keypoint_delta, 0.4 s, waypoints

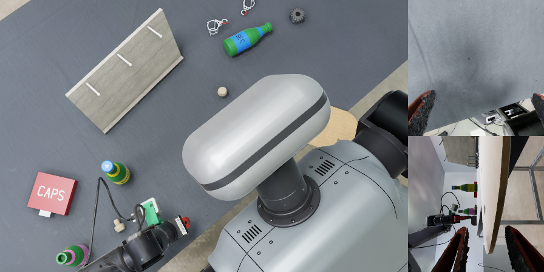R 416 1062 229, -100 2 9, 2 100 0, 30. L -83 1008 2, 15 97 20, 87 -23 44, 84. Camera 1064, 0 97 24, 100 0 0

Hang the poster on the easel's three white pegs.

R494502500501527501500466501
